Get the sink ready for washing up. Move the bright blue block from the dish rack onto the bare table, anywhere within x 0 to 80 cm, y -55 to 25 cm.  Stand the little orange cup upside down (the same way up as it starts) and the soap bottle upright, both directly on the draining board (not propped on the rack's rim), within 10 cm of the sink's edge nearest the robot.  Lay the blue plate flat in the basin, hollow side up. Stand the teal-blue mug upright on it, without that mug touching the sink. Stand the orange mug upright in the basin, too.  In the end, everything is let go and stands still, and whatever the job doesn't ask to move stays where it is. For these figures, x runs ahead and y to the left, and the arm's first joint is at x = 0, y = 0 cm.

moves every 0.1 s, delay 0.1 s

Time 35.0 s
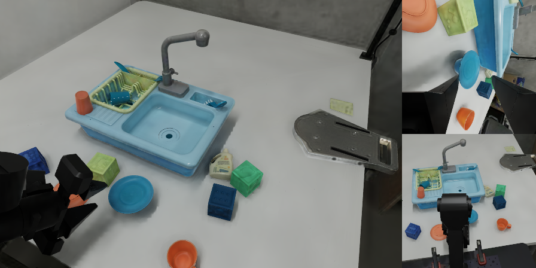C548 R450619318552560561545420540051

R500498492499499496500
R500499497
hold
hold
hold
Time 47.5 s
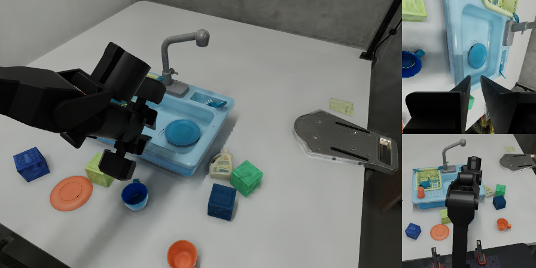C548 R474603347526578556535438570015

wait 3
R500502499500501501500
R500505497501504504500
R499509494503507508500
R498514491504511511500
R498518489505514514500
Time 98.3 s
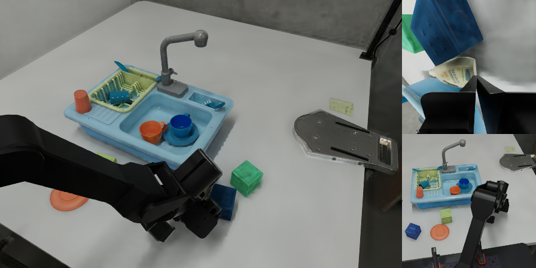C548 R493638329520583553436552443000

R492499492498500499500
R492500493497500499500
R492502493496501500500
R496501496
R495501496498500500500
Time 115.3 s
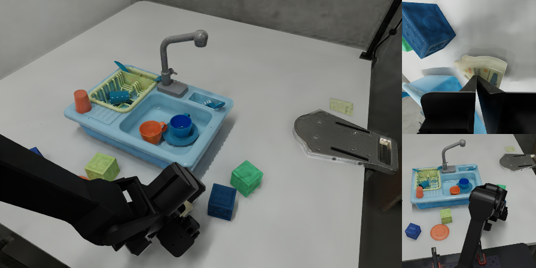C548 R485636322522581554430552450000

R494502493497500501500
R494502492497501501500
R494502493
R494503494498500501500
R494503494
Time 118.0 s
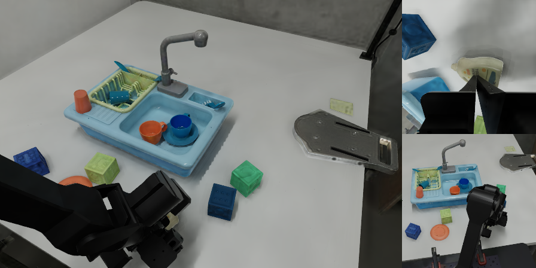C548 R478636313519587546429544446000

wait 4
R500477500500500499540
R500455499500500499540
R501464501501500499540
R502486501501500500540
R502498501501500500533
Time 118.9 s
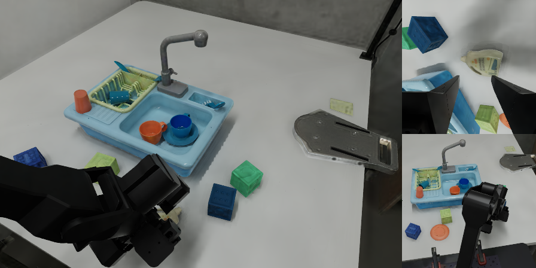C548 R477626313519587545428544445062

R502498502501500499519
R501498502
R501497501
hold
hold
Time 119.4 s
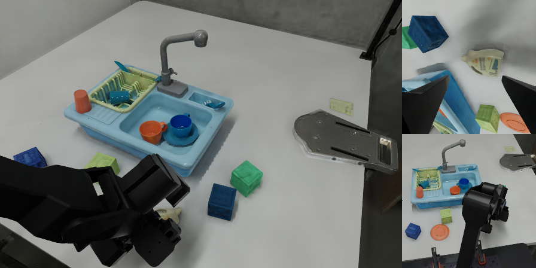C548 R477626313520587545429544446082

R500500501499499500500
R501501502498496499500
R503502502496493498500
R502504501493489497500
R503505502491486497500
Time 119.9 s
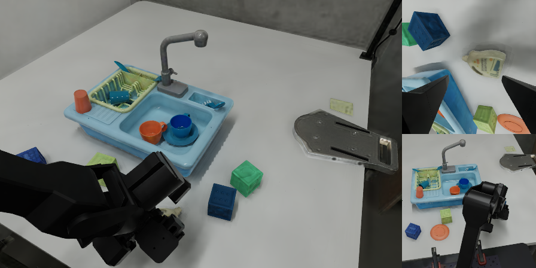C548 R478626313518589543435543438082

R503506502490483496500
R503506503490480496500
R502506503488477496500
R503506503488475496500
R502506502487474497500
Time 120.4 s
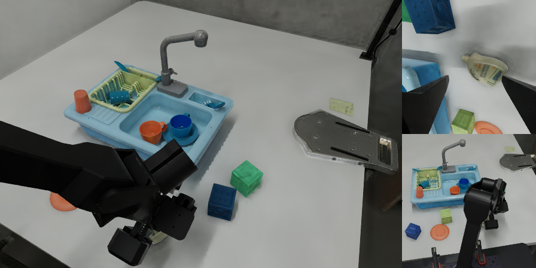C548 R479629315511595531465532412082

R501505502488473498500
R500504502488471498500
R500503501488471499500
R500502500489471500500
R499501499490472501500
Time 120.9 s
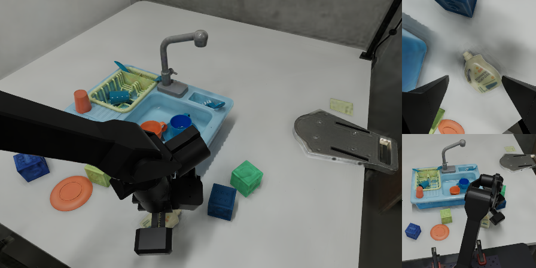C548 R480631316501599515513514402082

R498501499491474501500
R498501499492475502500
R498500499493478502500
R498499499494481502500
R498500499495484502500
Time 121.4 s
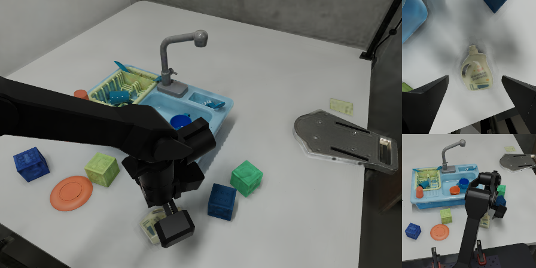C548 R479631315495600502551504414082

R499500499496488502500
R499499500498493501500
hold
hold
hold
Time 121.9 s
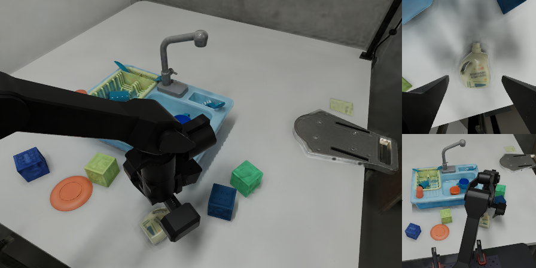C548 R479631315493600498560503420082

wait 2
R499505499
R499509498
R499511499
R499510499
R499509499
R499508499
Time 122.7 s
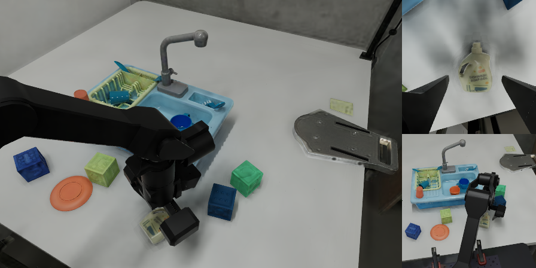C548 R478636315493600498560503420082

R499507499
R498507499
R499506500
R500504500
R500505499
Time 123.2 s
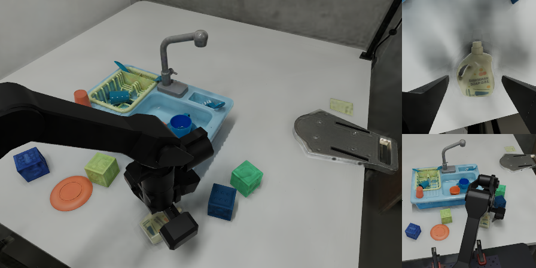C548 R478638314493600498560503420082

R499505499
R499505499
R499505499
R499505500
R499505500
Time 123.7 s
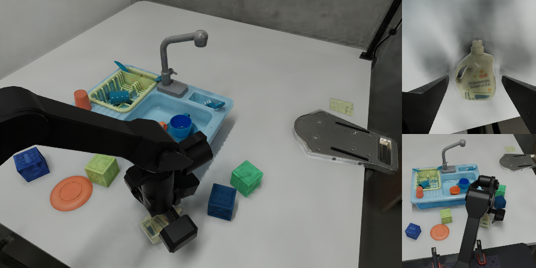C548 R477641314493600498560503420082

R499505500500499500500
R500504499
R500504499
R500502500
hold
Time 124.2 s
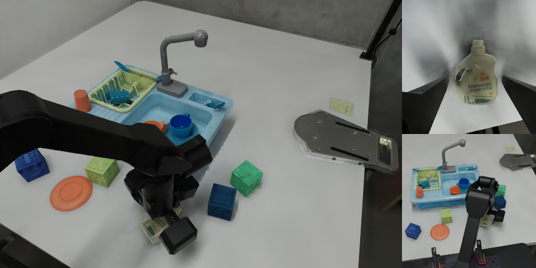C548 R477643314493600498561503421082

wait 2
R500500500500500500495
R499500500500500500495
R500500500500500500490
R500500500500500500490
R501500500500500500490
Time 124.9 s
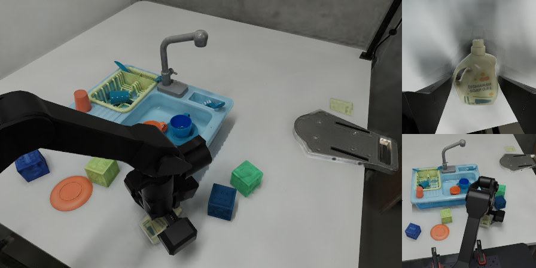C548 R477643314493600498561502421064

R499501500500500501490
R500500500500500500495
R500500500500500500490
R499500499500500500495
R500500500500500500495
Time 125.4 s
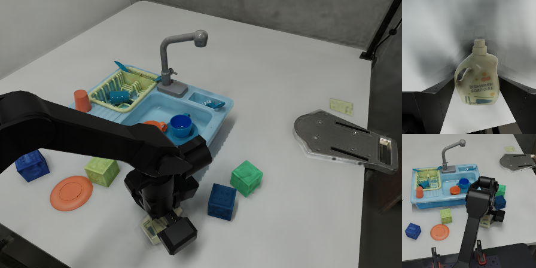C548 R477643314493600498561502421061

R500478499500500500495
R500455500500500500505
R489449492
R479455483
R474460479
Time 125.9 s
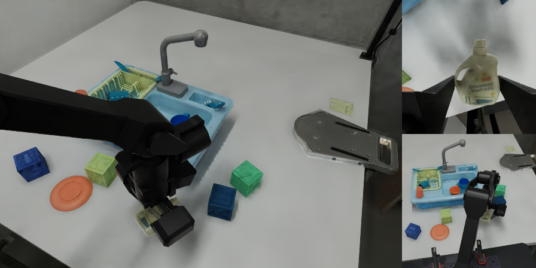C548 R473625310493600498561502421061

R473459479
R473459479
R473459478
R473459479
R473458479
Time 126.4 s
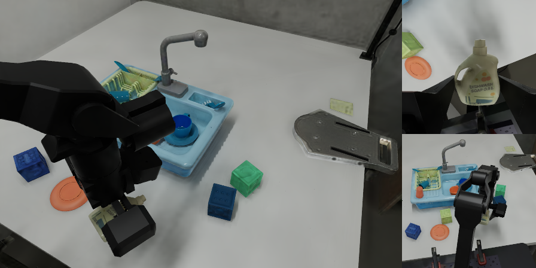C548 R462606301493600498561502421061

R484475487
R494492495
hold
hold
hold
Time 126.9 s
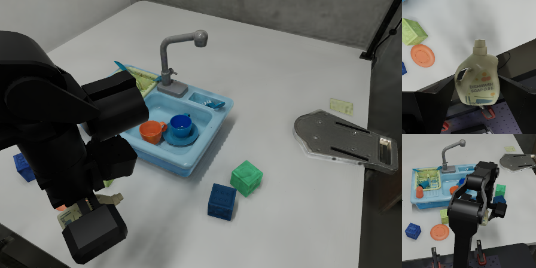C548 R456598296493600498561502421061

R501501501
R502502504500499499500
R504504508501498497500
R507506512503498495500
R509508516504497494500
R510510519505497493500
R511510523506496492500
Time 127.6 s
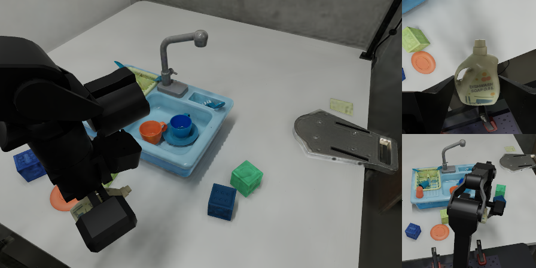C548 R460601303501600503564501423061

R511511526506496491500
R512511529507495490500
R512511532508495489500
R511510535509495488500
R510508537510495488500
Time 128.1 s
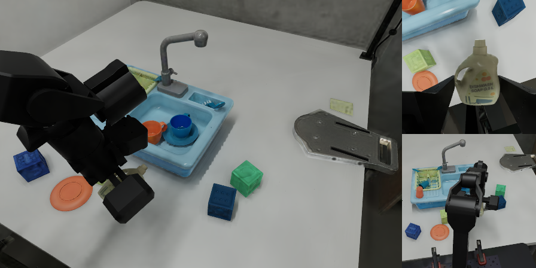C548 R465607318518597516571499429061

R508506538511494487500
R507504540512494487500
R505502541512494487500
R501500541513494487500
R498498541514494487500
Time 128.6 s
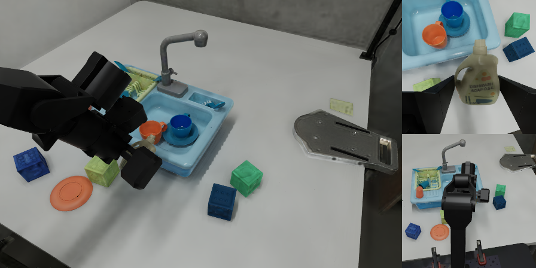C548 R468609338536585538577496436061

R496496540514495488500
R493493539514495488500
R491490537514495488500
R488488535515494489500
R485487532515495490500
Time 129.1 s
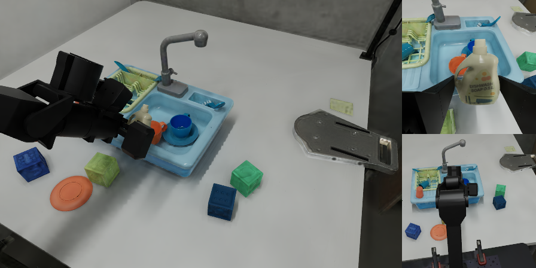C548 R464606357546565561582495443061

R483486528515495491500
R482485526515495491500
R481484523515496491500
R479483520514496492500
R480483516513496494500
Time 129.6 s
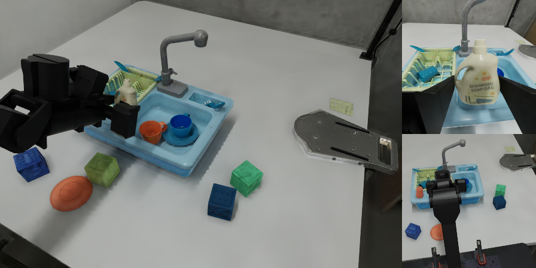C548 R455599370549539578586496448061

R480483513513496494500
R481484510512497495500
R482485508511497495500
R483487506510497496500
R485488503509498497500
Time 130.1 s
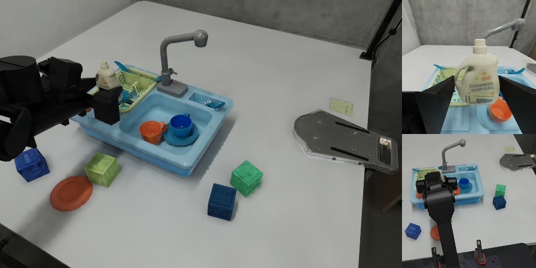C548 R447592375547520586588499453061

R487490503508498498500
R490492502506498498500
R493495501504499499500
R496497500
R499498500
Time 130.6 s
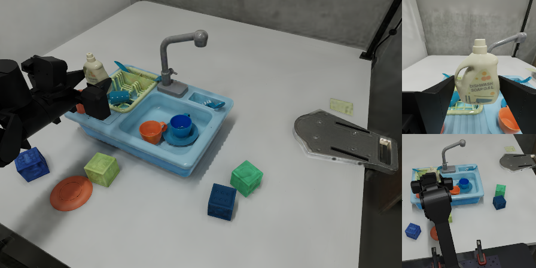C548 R442588376545509589589500455061

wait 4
R499501500
R498503501
R499505501
R499505501
R500505501
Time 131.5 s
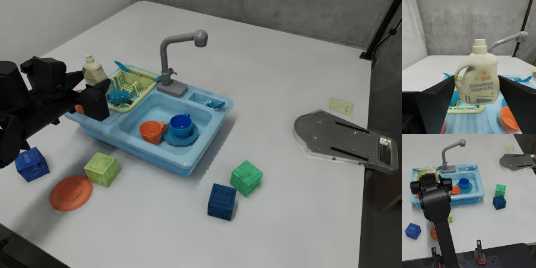C548 R441589376545509589589500455061

R500504502
R499504502
R499505501
R499504501501500499500
R499504502
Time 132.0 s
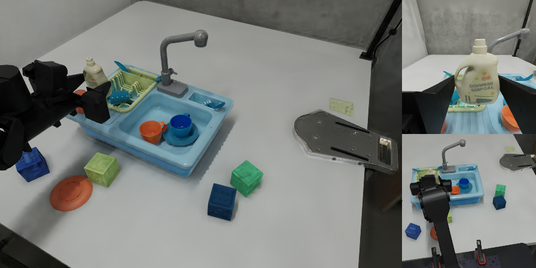C548 R441591377545508589589500455061

R499504502
R499504502
R499504501
R499504501
R499504501
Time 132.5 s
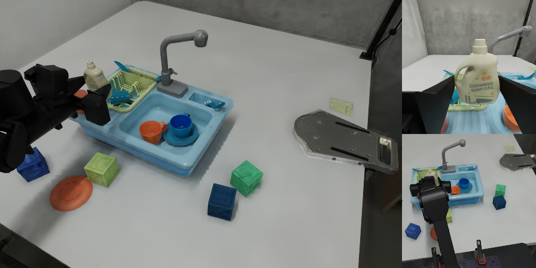C548 R440593378545508589589501455061

R499505502
R499504502
R499503501
R500503500
R500504500
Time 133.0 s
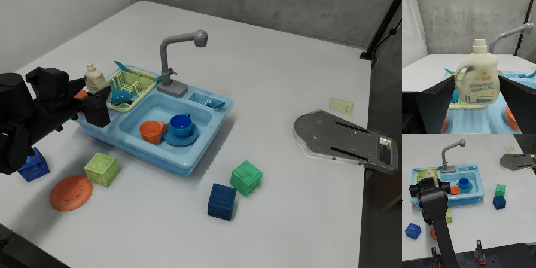C548 R439595378545508589589500455061

R500504500
R500505500
R500505500
R501505501
R501505501
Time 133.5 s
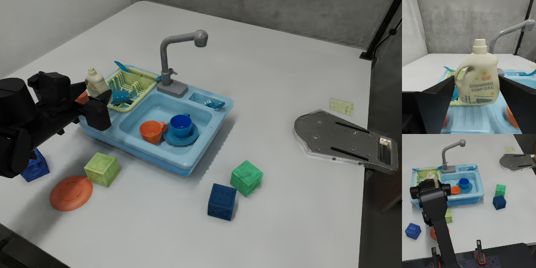C548 R439598378545508589589500455061

R500505500
R499504500
R500504500
R501505500
R500505500
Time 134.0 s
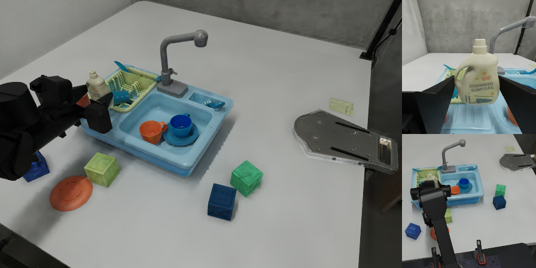C548 R439600378545508589589500455061

R500505500
R501504500
R501505500
R501504500
R500505500
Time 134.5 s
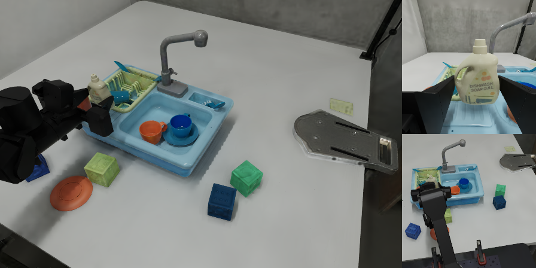C548 R439602378545508589589500455061

R500504501
R500504501
R501504500
R500505500
R500504500
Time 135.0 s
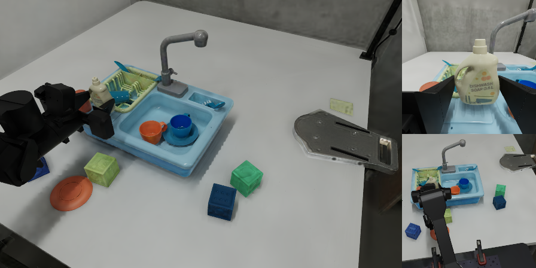C548 R439604378545508589589500455061

R500504501
R501505500
R500504500
R500505500
R500505500
